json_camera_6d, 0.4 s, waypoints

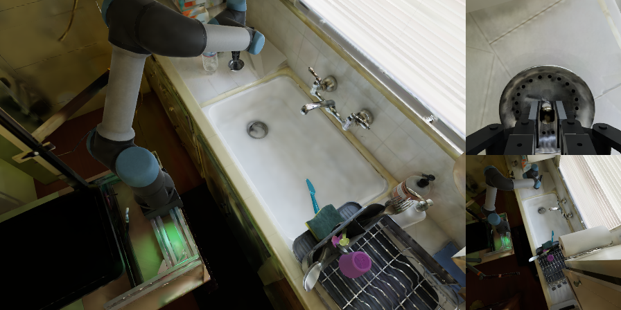R 13 -440 1244, 0 48 88, -1 88 -48, 12. Camera 1121, 0 -48 -87
{"arm": {"position": [0.013, -0.440, 1.244], "rotation": [1.000, 0.011, -0.005, -0.012, 0.877, -0.480], "gripper": 0.012}}

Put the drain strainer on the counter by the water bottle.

{"arm": {"position": [0.011, -0.432, 1.267], "rotation": [1.000, 0.011, -0.002, -0.011, 0.877, -0.481], "gripper": 0.034}}
